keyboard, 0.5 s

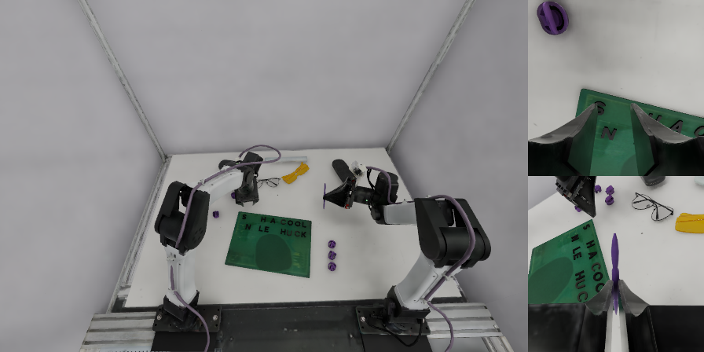R 214 690 484, -92 10 38, 39 33 86, 6. L -84 767 514, -5 92 38, 99 0 13, 36. Camera 825, -2 76 65, 100 3 0

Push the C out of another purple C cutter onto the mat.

R> x6 L> a37 r1 w41 k2 q5
